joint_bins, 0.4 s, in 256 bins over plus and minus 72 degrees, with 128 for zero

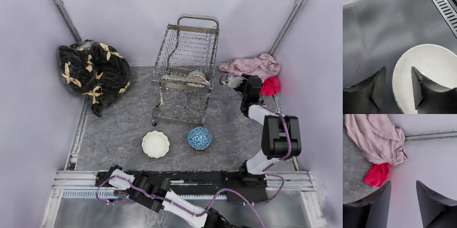R joints -2 93 48 30 11 -74, 472 -385 181, 94 -21 -26, 20 -27 94, 40. L joints -114 134 96 16 -4 1, -250 -288 86, -31 -87 -38, -94 35 -4, 40. Camera -168 16 955, 49 3 -87, 1 -100 -3

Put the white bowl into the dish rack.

128 128 128 128 128 128 115 128 128 128 128 128 128 0
